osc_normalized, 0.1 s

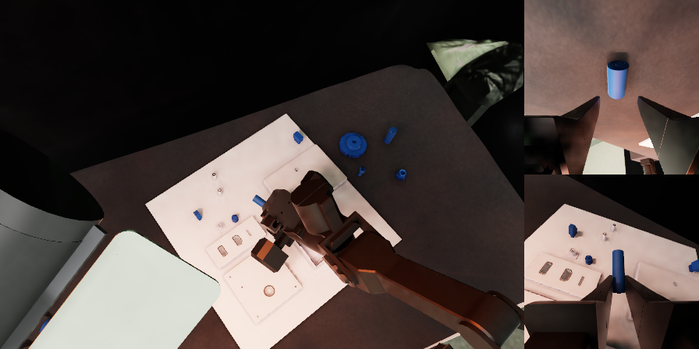R 374 -106 78, 68 32 -66, 53 -83 15, 12. L 322 345 80, -24 -24 -94, 69 -72 0, 44. Camera 151 -6 778, 39 -14 -91, -36 -93 -1

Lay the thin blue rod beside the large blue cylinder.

[-0.035, 0.182, 0.048, 0.031, -0.047, 0.057, 0.90, 0.000, 0.000, 0.000, 0.000, 0.000, 0.000, -0.06]
